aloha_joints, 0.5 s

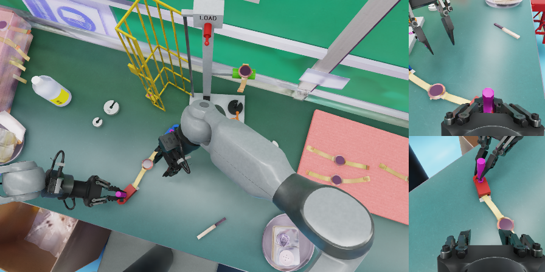R joints 27 63 -86 85 33 2 -62, 365 29 92, -37 34 -87, 67 74 0, 49. L joints 6 -11 74 -119 -34 6 20, 254 122 62, 12 -71 -70, -99 -17 0, 17. Camera 295 -137 997, 23 7 -97, 28 -96 0
[0.098, -0.198, 1.290, -2.083, -0.588, 0.108, 0.356, 0.19, 0.469, 1.100, -1.494, 1.490, 0.578, 0.039, -1.085, 0.55]

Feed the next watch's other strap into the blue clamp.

[0.093, -0.178, 1.288, -2.070, -0.583, 0.089, 0.381, 0.00, 0.469, 1.100, -1.494, 1.490, 0.578, 0.039, -1.085, 0.56]
